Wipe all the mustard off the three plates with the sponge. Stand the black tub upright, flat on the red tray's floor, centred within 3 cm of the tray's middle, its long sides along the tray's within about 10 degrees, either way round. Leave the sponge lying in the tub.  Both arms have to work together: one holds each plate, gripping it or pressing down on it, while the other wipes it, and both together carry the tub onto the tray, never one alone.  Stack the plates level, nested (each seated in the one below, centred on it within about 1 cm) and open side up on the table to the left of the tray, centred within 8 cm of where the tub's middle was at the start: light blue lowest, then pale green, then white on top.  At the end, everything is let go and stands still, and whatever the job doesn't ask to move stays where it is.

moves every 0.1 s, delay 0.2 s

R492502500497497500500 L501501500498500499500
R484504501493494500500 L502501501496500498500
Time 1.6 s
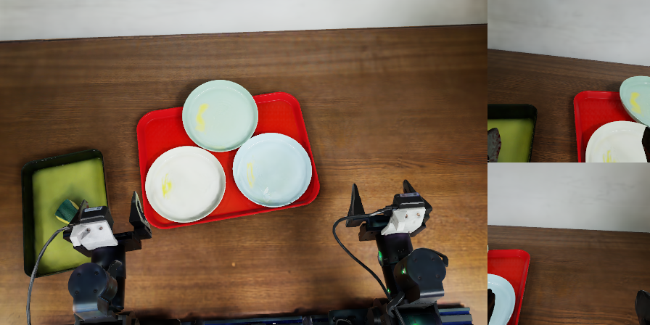C569 R564680310495510599600498505093 L437683303486515598599492515093

R483504502490495502492 L499502501494498497500
R489497503490500503492 L496498501494495497500
R490486507490504504488 L493490502494493496493
R488483511487505505491 L491485504493491496493
R492487515483510508486 L483487504489485494493
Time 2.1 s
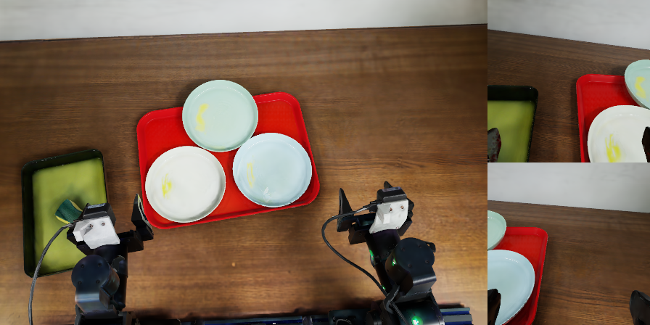C569 R556685310486527595599499514081 L437689303484527595598491519090

R496489518481515512490 L476491504487480493500
R498494519480519516485 L468493504487474491494
R497497519479522518489 L465494503487471490495
R494501518478522520485 L465496503487470488493
R490503518477521521490 L466496504488470487495
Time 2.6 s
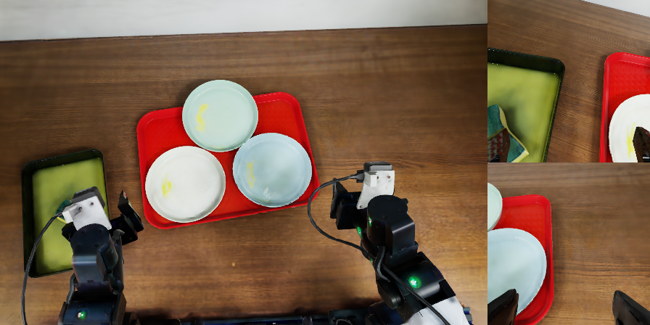C569 R552688314493556583600508503060 L431692303470550581591491540080

R486505517477519522485 L469498505488471486494
R481507516476517523490 L471500506489473486500
R479508514476516524487 L474501505490474487494
R476510511475514524491 L477502503490475487500
R475507503476512523491 L483500500492478489500
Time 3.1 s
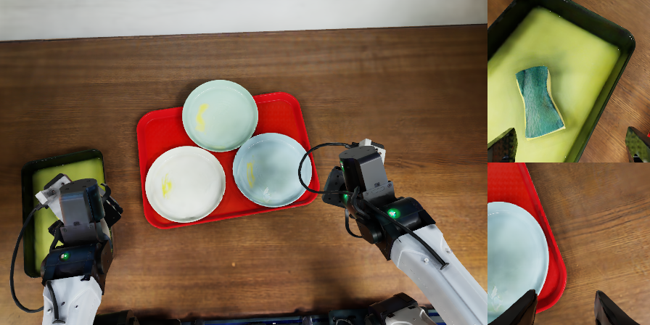C569 R548698318495587550593521471034 L418699301457579544567495574069

R473505497478510523495 L488500498493481491500
R476500499483508520495 L491499500496485493500
R480498502487507516500 L492497504497488494500
R484495503491504512500 L494495504499491496500
R487493501495503510500 L497494503500494498500
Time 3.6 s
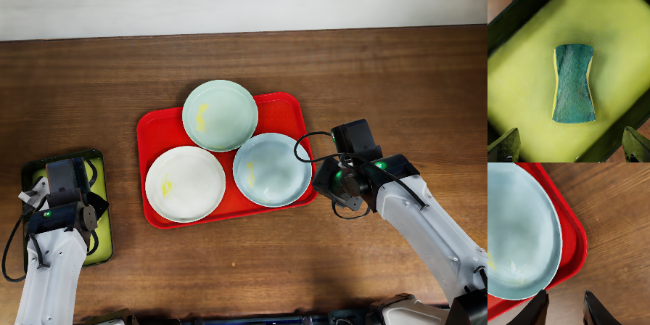C569 R541703315482596522584527454024 L414703297460589520549502587068

R492492503498502507500 L498493504502497499500
R495492505500502505500 L497492506503498500500
R497493507501502503500 L497492508503498500500
R498493508501502502500 L497492507503498500500
R499493508501502502500 L496492508503499500500
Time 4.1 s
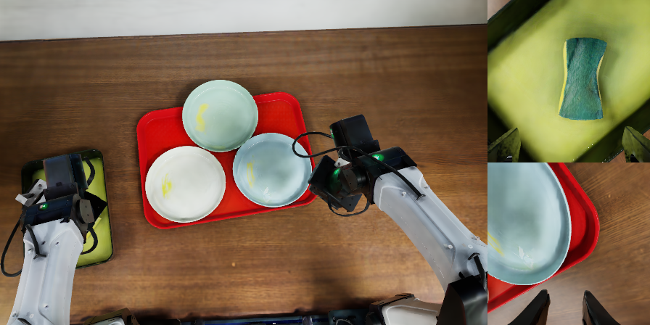C569 R538704313474596515582530450023 L414703295461591515544504590068

R499493508501502502500 L496492508503499500500
R499495506 L497494506
R500497503 L499496504
L500498502
hold
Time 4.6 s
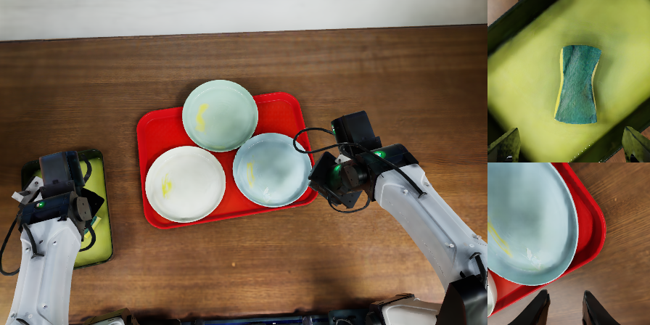C569 R537702314473595516580532449023 L413702297461591517543502590068

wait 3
R501506498499500499500 L500507496498500499500
R501513496497500499500 L500514492495500498500
R503527490493500498500 L499531483491500497500
R505540485490501497500 L500546475487501495500
R504548486491501497500 L498555480488504495500
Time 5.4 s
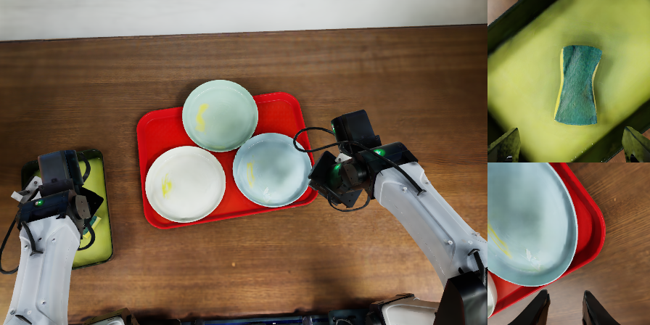C569 R537703315473595515580531449023 L413703297462591515542502591068

R502549491493501498500 L497555489491508496500
R498538501499500499500 L494541505498510499500
R496530506502500500500 L493531513502512501500
R495523504503500500500 L493523512502510502500
R496522499501500500500 L496522504499507501500
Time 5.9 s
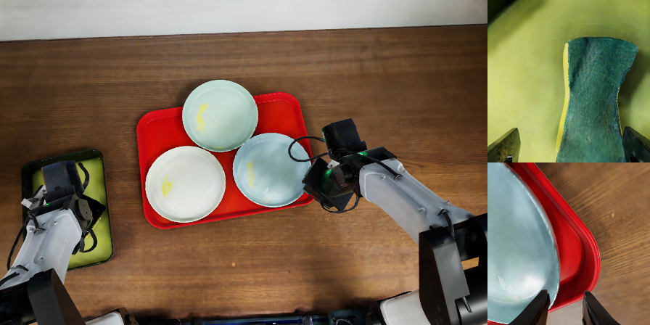C569 R537718317474596512580529447023 L409719298464592513545504589068

R498517496500500499500 L499516499499505500500
R498511496500499499500 L500510499501504501500
R499508493 L502507496
R499508492 L504508492498502500500
R500508491 L505509490497502499500
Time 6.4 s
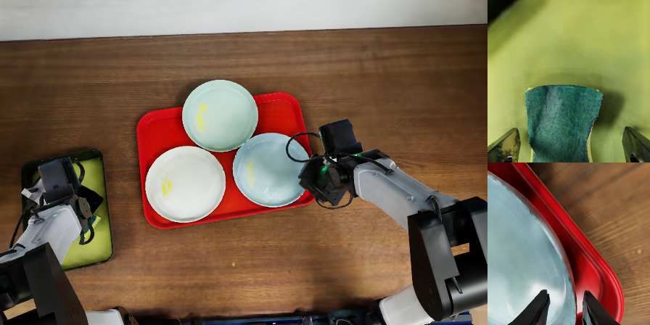C569 R535721322472594518578533447023 L405722305462590522550500587068

R500508490 L505509490497502499500
R500508490 L505509490497502499500
R500508490 L504509490497502499500
R500507492 L503506492497502500500
R500504495 L502503496
R500502498 L501501498
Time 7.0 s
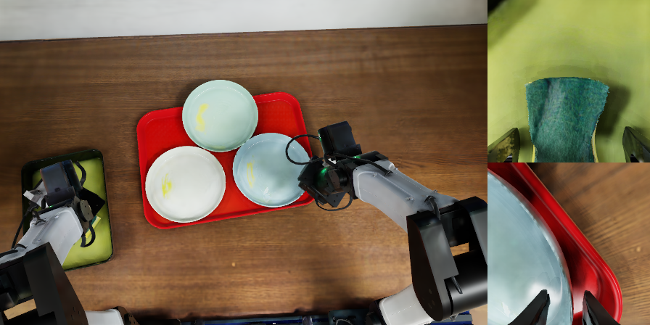C569 R535723320472595516579532448023 L406724303463591521551501586068

hold
hold
hold
hold
R500501500500500500477 L499500500500499500461
R500500500500500500477 L499500500500499500461
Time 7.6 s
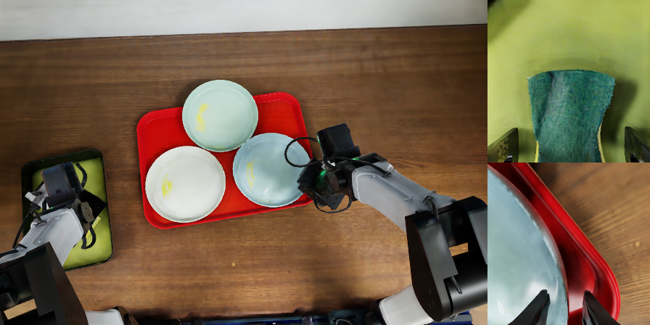C569 R535723319472595516579532448023 L406724303463591521552502586068

R501500499500500500494 L499500500500499500482
L500500500500500500493
L500500500500500500493
L500500500500500500492
R500492504503500500497 L498492505503499501490
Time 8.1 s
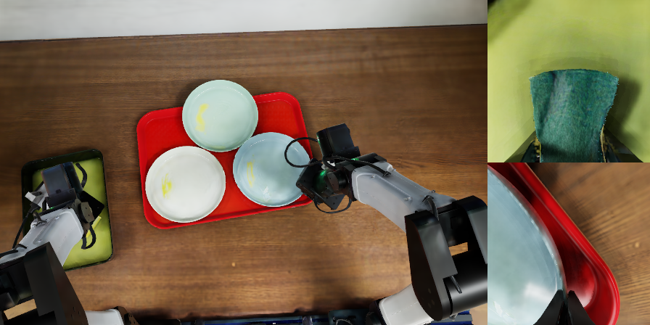C569 R535723319472595516579532448003 L406724303463591521552502586037

R500484508505500501497 L496484510505499502490
R501469514508500502497 L492465519510499504490
R501454520511500503497 L488445529515499506490
R508442523513502504497 L491426534517501506490
R516436524513505504497 L498419531516502505490
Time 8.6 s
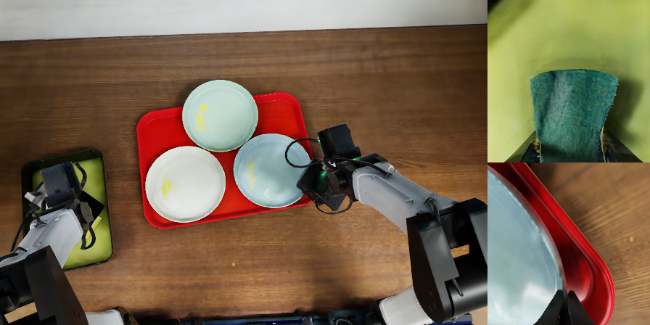C569 R536721318473595515579531448003 L406720304462590523552500586037

R545452508505511503497 L531439513507511502490
R568469494498515501497 L560459499499519500490
R579481486498506501497 L578476492495525499490
R576485485502495502497 L580481495497526500490
R570486483506481502497 L579482498501525500490
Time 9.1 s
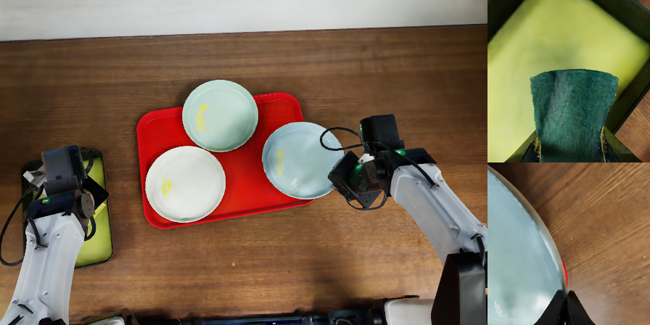C569 R554710317476596516570529435003 L418703306466589529565500576036

R567487481508471502497 L578482499502523500490
R554487482510462502497 L575481499504519500490
R544488485511455502497 L574479500505516500490
R528489487511456502497 L572480501504513499490
R521490492512459501497 L572482501504512499490
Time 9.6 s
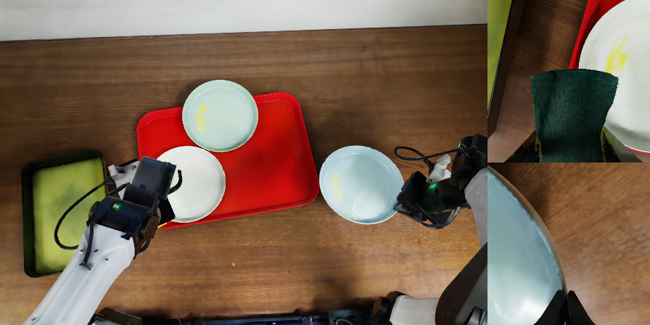C569 R583709304472596506579527445003 L453700302479592534590505542036

R513490498511468500497 L574482503504512498490
R508491502510475500497 L577482503505513497490
R506492506508485500497 L578482504504514496490
R505493507506492500497 L579482503503516496490
R506493507504497500497 L580482502503517496490
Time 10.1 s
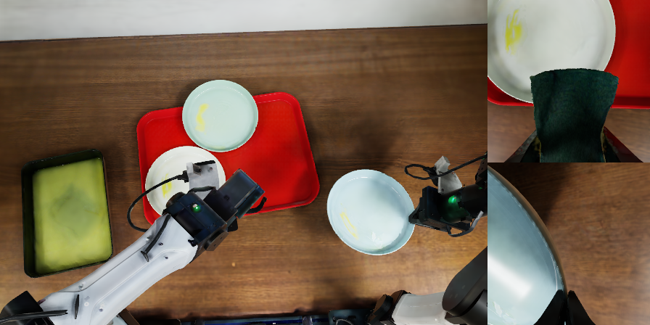C569 R588708298467594500593532483003 L484697301489591539598504518036

R506492507504499500497 L581483500502518496490
R506492507504500500497 L582484500502519496490
R505492507503500501497 L583484500502520497490
R503494506 L580484499501521497490
R501497504 L577485498501522497490
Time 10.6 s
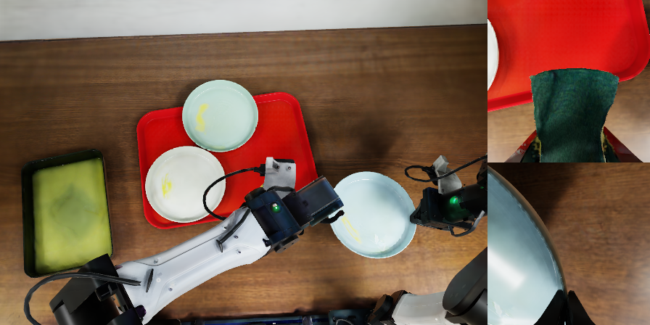C569 R589707299468595501594532489003 L521692302504590543600500491036

R499498502 L561487497500522499490
R499498502 L547490494500521501490
R499499502 L539491494500518501490
L539490496500516499490
L527491495500512500490
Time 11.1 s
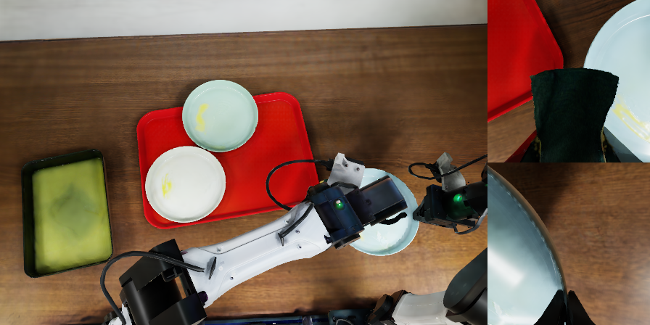C569 R589706300467594502594533490003 L542690302513590541595500469036

L514494495499510502490
L507494495499507501490
L508493497500505499490
L508494497500503498490
L508493498500503498490
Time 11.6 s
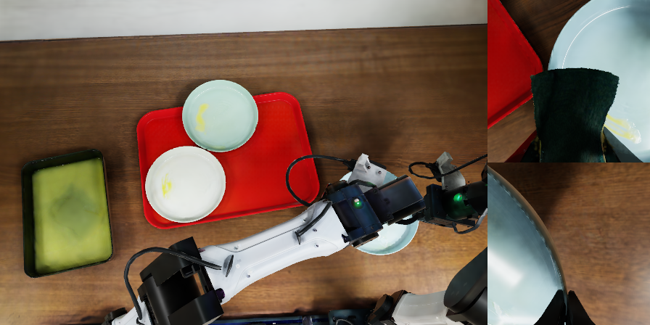C569 R589706300466594502594534490003 L548690301515591539591503458036

L507494498
L506495498
L504497497
L503498498
hold
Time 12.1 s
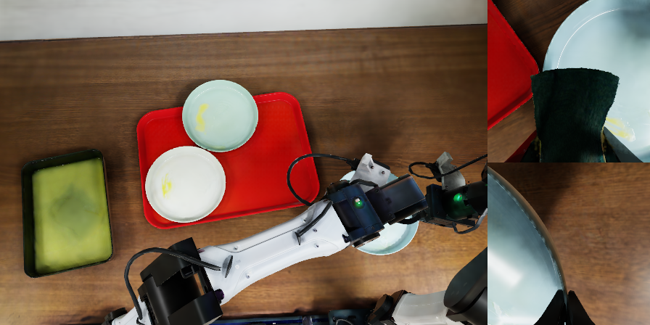C569 R589706300466594502594534490003 L550689301517591539590502456036

hold
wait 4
L504502505
L509504508499500500490
L519509519499501499490
L526514528500502499490
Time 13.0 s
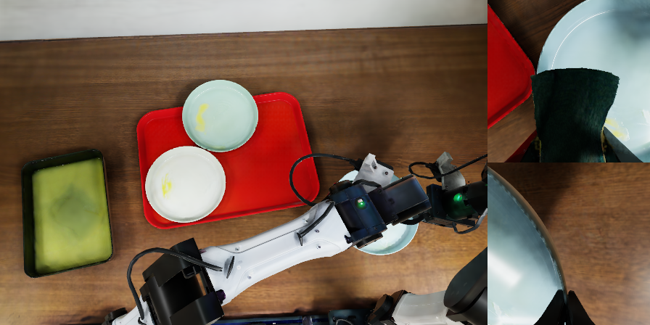C569 R589706300466594502594534490003 L551688301518591538590501455036

L517527521498506503490
L502539512496510509490
L496538504496509508490
L497532503498507504490
L500524505500504500490
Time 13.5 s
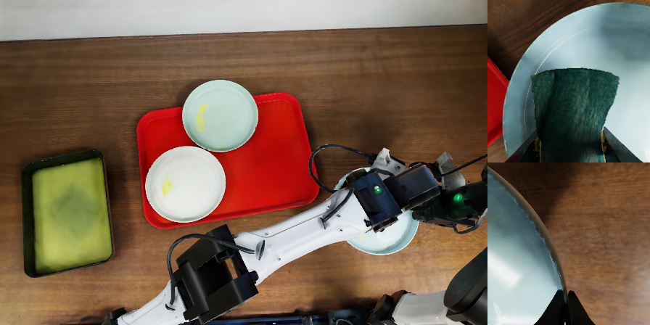C569 R589706300466594502594534490003 L559700306516593534585504448036

L498525505500502500490
L498517494501502500506
L497513482501502500500
L498508475
R497498502 L500503470
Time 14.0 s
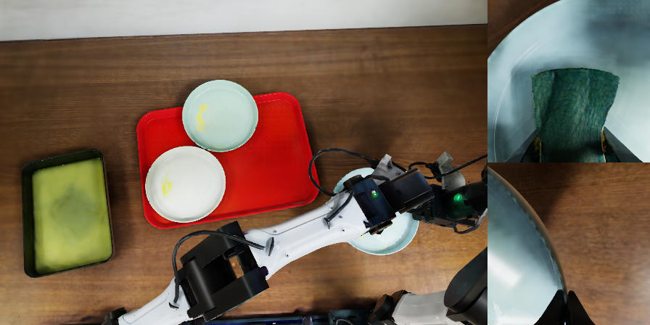C569 R590706299468595501594532490003 L563706306522591535583502444037

R495497503503501502498 L510500473499499499500
R495497504503502503498 L518499476499498497500
R495497504503502503498 L517499484499497498500
R497498502 L514503492498496499500
L509506506498495500500
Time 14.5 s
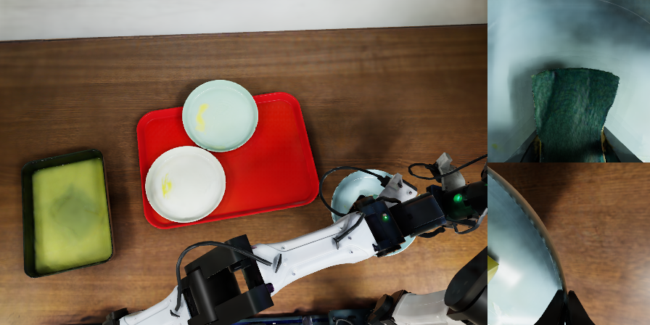C569 R589706300466594502593535490003 L568705297524590536581502442037

R502499498 L510506516499495499500
R502500498 L505506525499495499500
R501500497 L499507530498495500500
R499500497 L494507533498497501500
R499500497 L491508533
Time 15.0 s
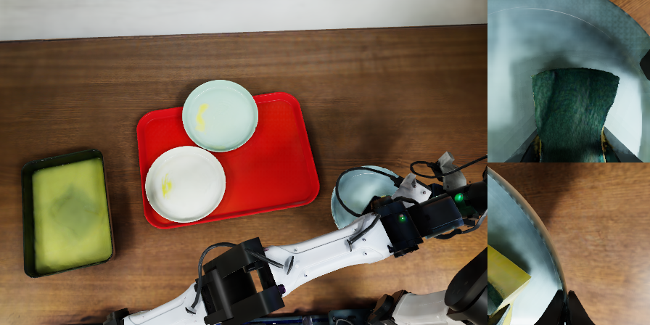C569 R590706300465594504593535488003 L573705300523590536583501444037

R500501497 L484510524499500504500
R500502497 L479512514499501506500
R500502497 L465514504497501509500
R500502497 L450515497496500511500
L455509492498500508500
